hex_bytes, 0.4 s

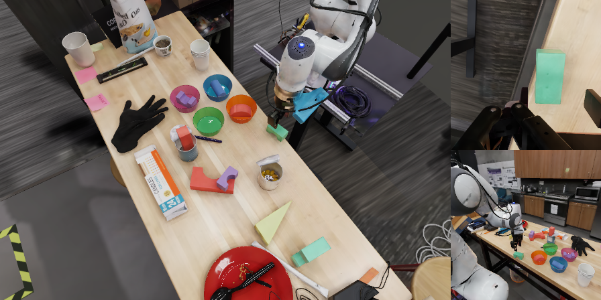R 189 870 570, 0 100 0, -69 0 -72, 62. Camera 962, -1 89 46, 100 1 0

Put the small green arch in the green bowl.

8028199958008008004A8
